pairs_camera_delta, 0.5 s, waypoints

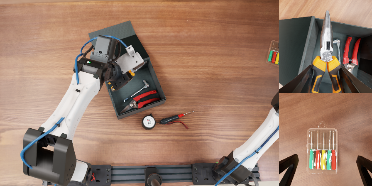R 615 -185 957, 12 -10 99, 93 35 -8, 92. L -45 -69 848, 42 -2 91, 52 83 -22, 43. Camera 935, 1 -29 -96

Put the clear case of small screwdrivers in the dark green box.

R: position x=-13 y=+20 z=+58 rotation rx=-0.6 ry=-0.1 rz=+0.5 grip=+1 | L: position x=+5 y=+15 z=+47 rotation rx=+0.3 ry=-0.5 rz=-0.3 grip=-43
